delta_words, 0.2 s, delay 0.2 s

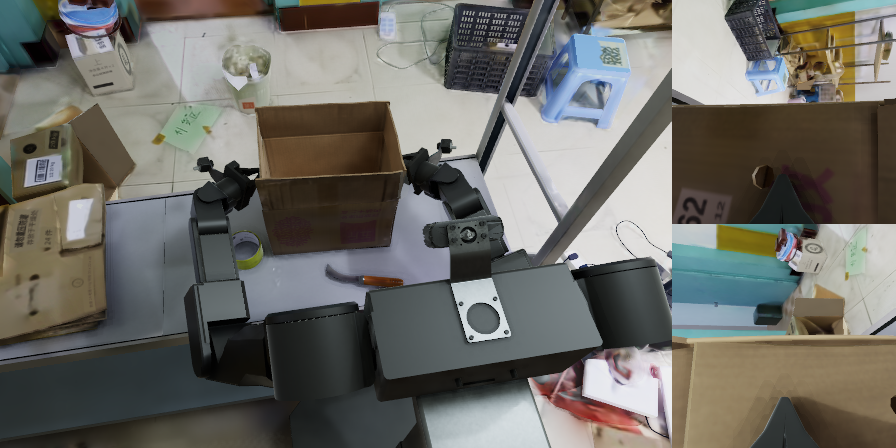R 133 956 756, -68 29 67, 31 94 -10, 0. L -182 956 719, 58 30 76, 30 -94 15, 0. Camera 1113, 0 86 52, 100 0 0

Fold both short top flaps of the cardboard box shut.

R right 28 up 31 near 8 tipnear 3 ccw 1 tipleft 2 L left 28 up 27 near 4 cw 2
